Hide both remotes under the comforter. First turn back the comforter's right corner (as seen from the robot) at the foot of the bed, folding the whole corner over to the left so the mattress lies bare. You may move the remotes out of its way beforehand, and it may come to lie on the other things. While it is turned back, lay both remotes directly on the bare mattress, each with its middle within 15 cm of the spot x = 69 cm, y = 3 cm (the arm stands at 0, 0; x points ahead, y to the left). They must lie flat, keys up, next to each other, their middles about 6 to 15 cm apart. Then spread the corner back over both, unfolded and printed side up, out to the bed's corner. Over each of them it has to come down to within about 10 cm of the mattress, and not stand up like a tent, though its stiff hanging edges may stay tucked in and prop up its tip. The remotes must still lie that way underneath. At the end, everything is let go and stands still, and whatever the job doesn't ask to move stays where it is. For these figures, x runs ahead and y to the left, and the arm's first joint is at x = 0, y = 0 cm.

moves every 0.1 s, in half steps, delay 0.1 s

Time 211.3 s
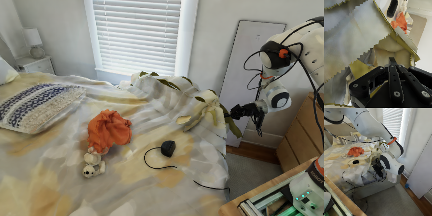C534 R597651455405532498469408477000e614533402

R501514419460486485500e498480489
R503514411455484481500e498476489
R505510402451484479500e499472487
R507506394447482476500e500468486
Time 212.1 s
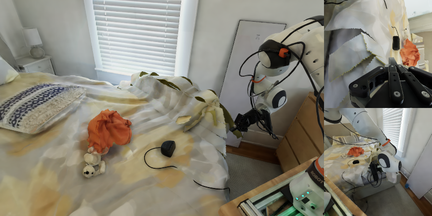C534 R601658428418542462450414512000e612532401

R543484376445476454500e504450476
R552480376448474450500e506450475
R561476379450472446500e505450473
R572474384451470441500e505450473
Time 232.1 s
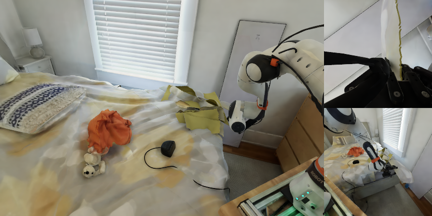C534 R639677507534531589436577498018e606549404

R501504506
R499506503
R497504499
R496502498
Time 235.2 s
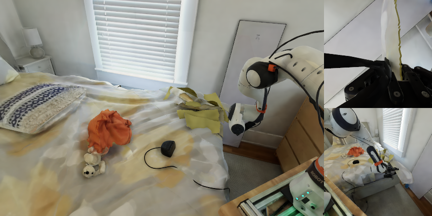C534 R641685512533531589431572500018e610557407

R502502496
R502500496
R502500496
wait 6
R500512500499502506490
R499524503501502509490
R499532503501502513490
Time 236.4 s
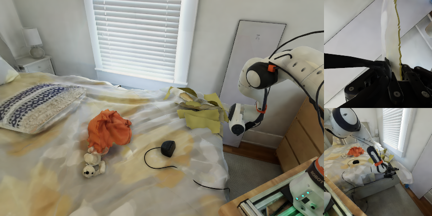C534 R641685512533532589430572500018e610558407

R500528504502502511490
R501528506502502511490
R504526507501502509490
R504526507502504511490
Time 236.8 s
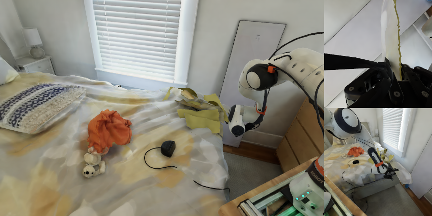C534 R641688512531533589427569500018e611560407

R505528508502504511490
R505528508502504511490
R505526508501504509490
R504520507500504507490
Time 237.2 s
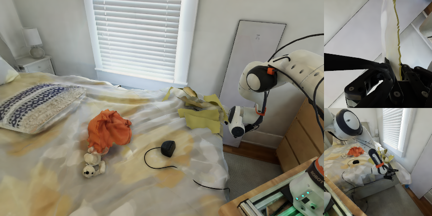C534 R640691512530533589425566501018e612562408

R506514506500504507490
R506508506501504506490
R506506506
R505506504
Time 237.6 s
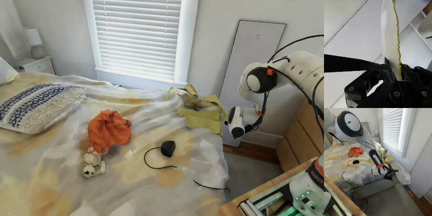C534 R640693512530534589424565501018e613563408

R505506504
R505504504
R504504502
R504502502
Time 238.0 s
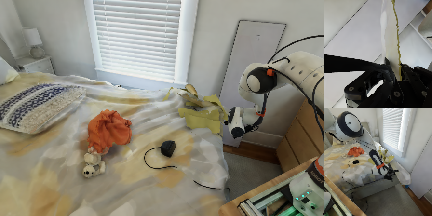C534 R641693513530534589423564502018e613564408

hold
hold
hold
hold
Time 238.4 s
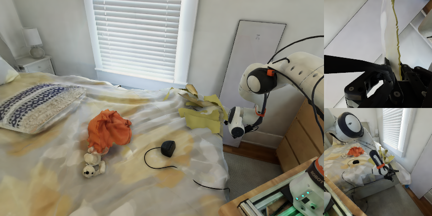C534 R641693513530534589423563502018e614564408

hold
R501498497499500498532
R501498497499500498531
R501498497499500498531
R491496501498496497522
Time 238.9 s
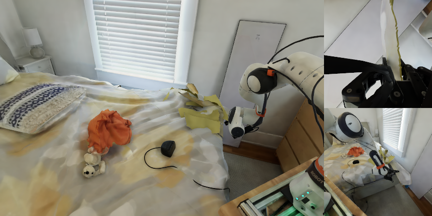C534 R643694513532534588422563504033e614564408

R483494503500494496512
R482494504500494496500
R482494504500494496500
R486494504500494496500
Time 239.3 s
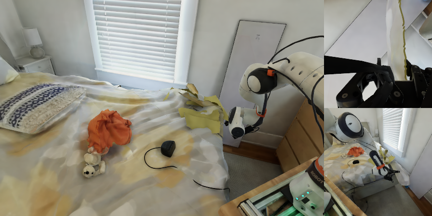C534 R643694512532535588422563504050e614564409

R490494504
R498494504
R500494504
R502494503
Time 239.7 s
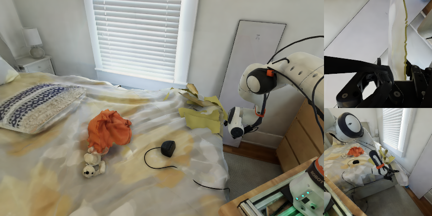C534 R641694513531534589423564502050e613564408

R502494503
R493488478
R485480453
R475472430
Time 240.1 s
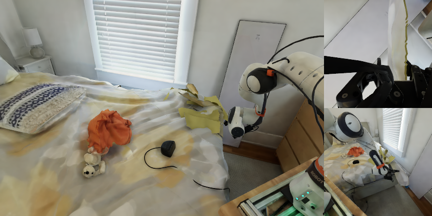C534 R641693512531534589424565501050e613563408

R470466415
R467460405502502511500
R468456400501504521500
R477462418501504521500
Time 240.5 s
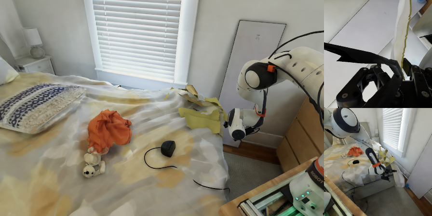C534 R636690503529535589423564500050e608557406

R477460418501504528500
R474458417501502532500
R477462422501502532500e535418495
R471458416502502537507e549414495
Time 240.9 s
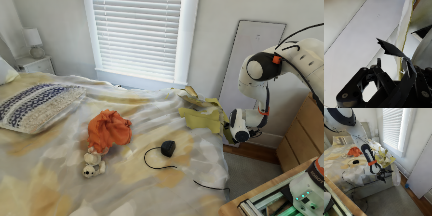C534 R632687492525539589417555499050e606547404

R472458418500502538507
R478458424500502538500
R489464445501504528500
R490466454501504525500e565448502
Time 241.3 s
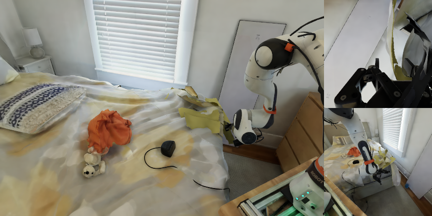C534 R628683481518543588409542498057e611538403

R487472461502504522500e571458505
R489476464502504522500
R498476471502504518500
R499478475502504515500e559474503
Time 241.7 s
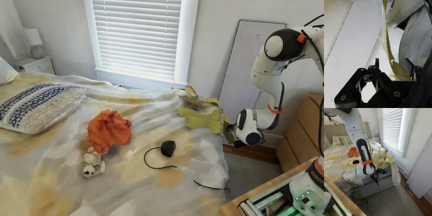C534 R625681475514546588406533498057e618533403

R493480478504502514500e556478503
R494482480504504514500
R499482484503504512500
R499482484502504511500e549484500
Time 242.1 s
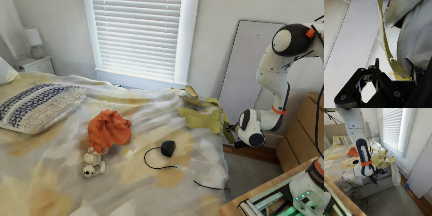C534 R624679471511546588404528498057e624530404

R498484489502502511500e550486501
R500486493503502508500
R506488499
R506490501
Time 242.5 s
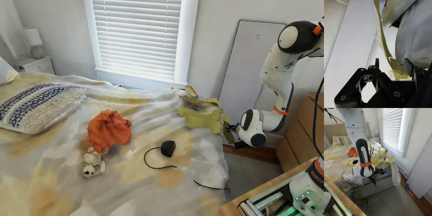C534 R623678469509547588403524498057e629529404

R501490502
R501490502
R504492502
R506494501
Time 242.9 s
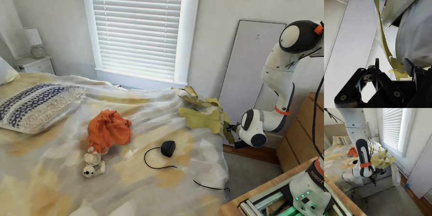C534 R623677469509546588403523498057e630529404

R506498501
hold
hold
hold
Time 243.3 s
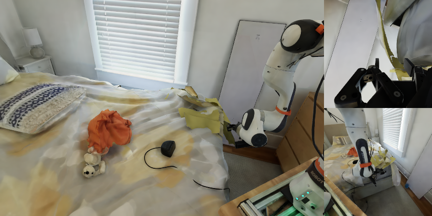C534 R624677470510546588403523499057e631528404

hold
R496458490
R493416481
R491376470
R491350463e523362405
R482344457494504499500e523356386
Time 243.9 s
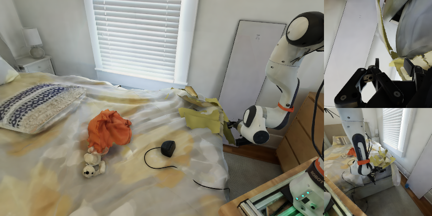C534 R622667468508544589403523498057e631520399

R478344453493506500500
R459356450482506502509
R439364448475506501509
R420374451470506505511
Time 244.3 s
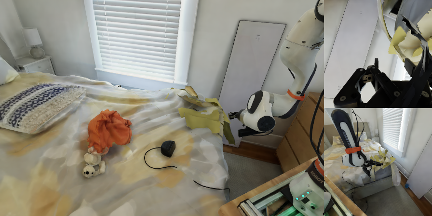C534 R617647463509549587403523498063e634502384

R408378454470504505505
R399384455471504506509
R393390456469504507506
R389394458469504507509
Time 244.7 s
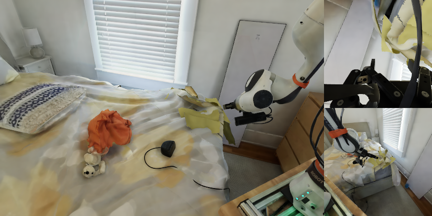C534 R604631456511562578403522496075e632490364

R385394463470504509505
R380392467471502511508
R381394468471502511505
R410420481480500510505
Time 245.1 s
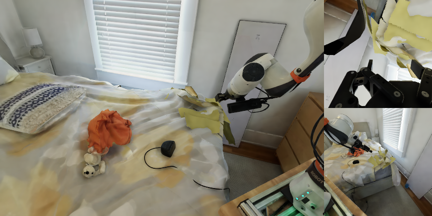C534 R589617449513574566402520496085e631485350

R441448492489500509500
R467474500495500508500
R479490501495500508500
R482496502497500507500
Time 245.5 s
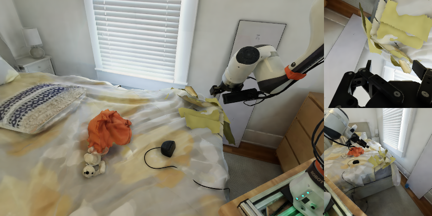C534 R582610447512578562402520494088e631483342

R480494503498502508500
R480494503498502508500
R483494503498502508500
R487494506
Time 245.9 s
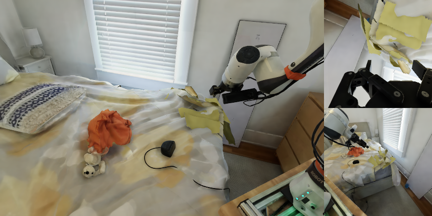C534 R581610446510579561402518494088e631483342

R491494508
R494496506
R497498502
hold
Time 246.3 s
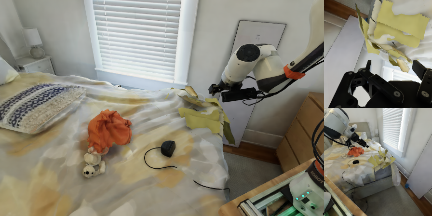C534 R580609447509579561401516494088e631483342

hold
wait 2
R507506531497488492494
R515508559496476486494
R514510564496474486500
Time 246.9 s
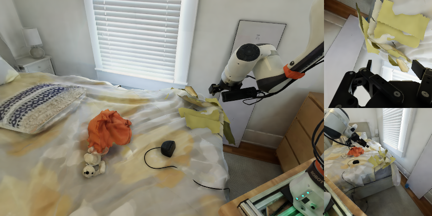C534 R581608448509579561402518492083e631484343

R517514579495470484493
R517518588494464483493
R514518576495468484500
R515518585494466483494
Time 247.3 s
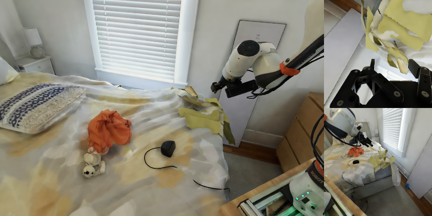C534 R584609458507580559406525477074e632485350

R515520588496462482494
R510516576495468484500
R513518581495466484494
R515520588494464483493
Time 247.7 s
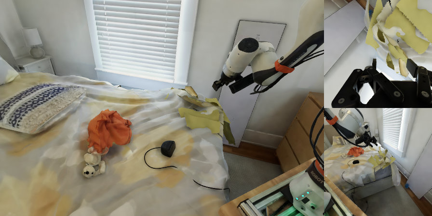C534 R587610469505581558414533461067e633487359

R512518575494470487495
R513520581493468485493
R514522586492466484494
R510520572494470487500
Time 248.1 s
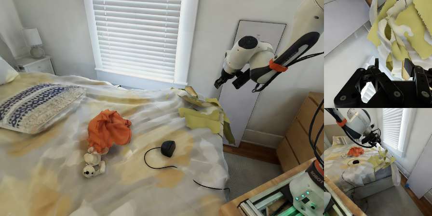C534 R590611480503582557425539447057e634491367

R509524579494468487494
R510528584495464484493
R506526570494470487495
R506532577493468485494
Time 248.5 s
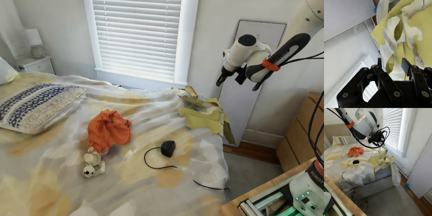C534 R593613491501584555439544434048e636495375

R506538581494462483495
R501530563497472488500
R504536563498470485496
R505538565498466482495
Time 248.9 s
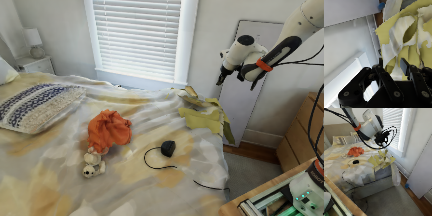C534 R595617501499585553455547424042e639501383

R506542570499460479493
R510548576500458477500
R510556576500456477493
R510560576500456477495
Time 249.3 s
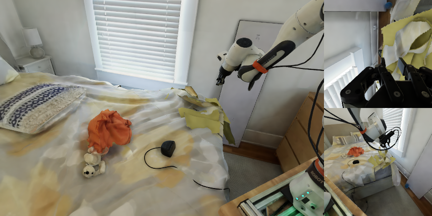C534 R596621509497585553478551417033e642508390

R508562577500456477493e520582563
R508562577501456476500e521586560
R507560578501456476493
R508560577500456477495
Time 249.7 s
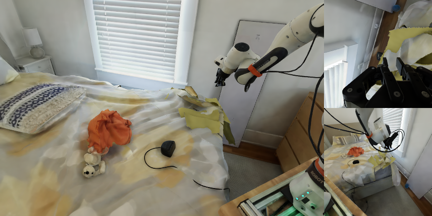C534 R598630519496585552506552415025e645518398

R508560577500456477493
R509562579500456477500
R509562579501458478493
R509562579501458478495
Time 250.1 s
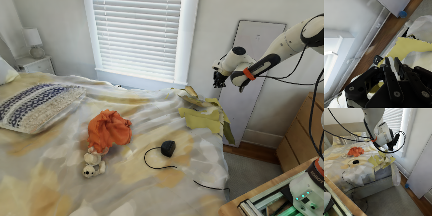C534 R600637528495586551534550420016e647529404

R511562578501458478493
R512562580499458479500
R510546562499472487500
R511544559500476488495
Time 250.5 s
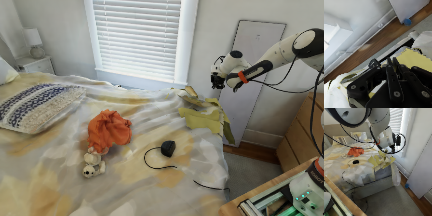C534 R601645537494586550559544432009e648543409

R512540554500478488495
R513538551500478488500
R511530540499486494500
R508528535500490496500
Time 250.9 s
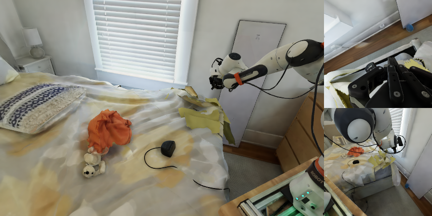C534 R602650543493587550571539442003e647553411

R508524532500492496500
R507522531499492494490
R508520528497494495496
R509520525498494497496
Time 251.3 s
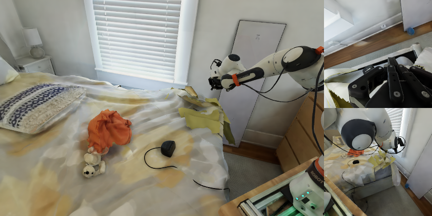C534 R602653547492587549577536448002e646560412

R509520522498496497500
R512522523498496497500
R512520519
R510514515
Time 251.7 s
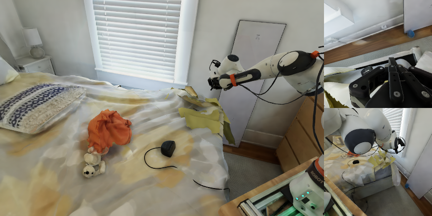C534 R602655549492587549582534453000e643564412

R509510511
R510508508
R510506505497506502500
R511506503497506502500
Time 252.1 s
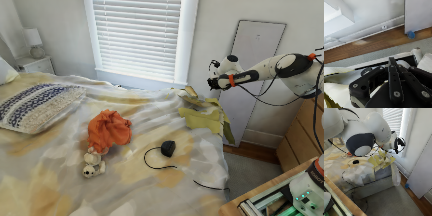C534 R602656551492587549582533454000e642567412

R508506502
R506506501
R503504501
hold
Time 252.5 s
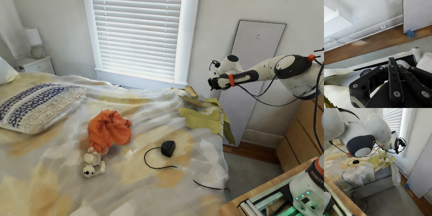C534 R603657551493587548581533452000e642568412

hold
hold
hold
R498522497501494497500
R494546494501490494500
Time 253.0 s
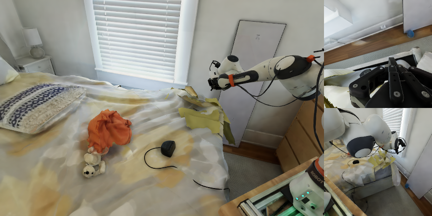C534 R603657551492587548581534452000e641570412

R491568494500488493500
R491580496503488493500
R483572492502484492500
R473558486501482490500
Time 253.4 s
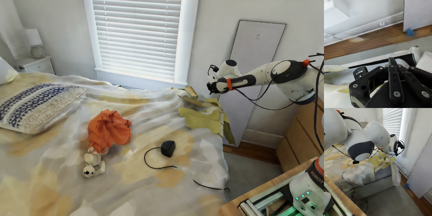C534 R602666549492588546585530456000e639574412

R464532480498480489500
R455510474495478489500
R455498469493478488500
R454494460490478487500
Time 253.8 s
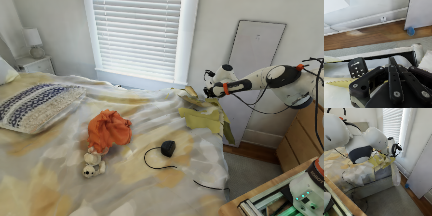C534 R596673545492590544590526464000e636579411

R455490455487478487500
R453492447487476487500
R447494441485476488500
R446498437485476488500e497444507
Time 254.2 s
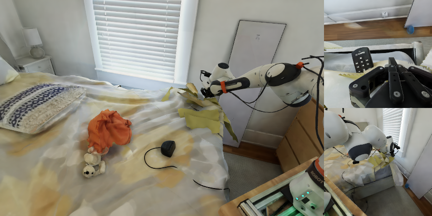C534 R590672542493592539594519472000e634576411

R449500437485476491500e496448505
R453504440485478491500
R462504443487482491500
R473506453489488493500
